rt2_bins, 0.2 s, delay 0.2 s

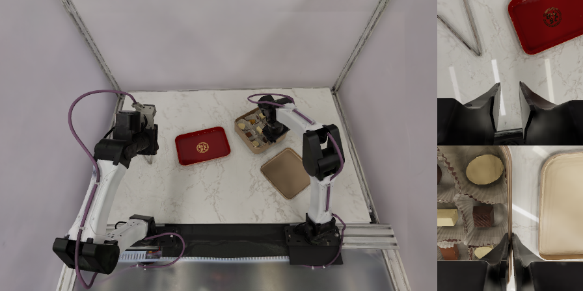R 385 -189 70, 16 -27 -95, -85 -53 1, 4. L 266 269 252, 66 -9 -75, -14 -99 0, 23. Camera -164 13 974, 51 3 -86, 0 -100 -3

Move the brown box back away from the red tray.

0 127 128 128 128 128 128 255 128 128 128 128 128 128 188
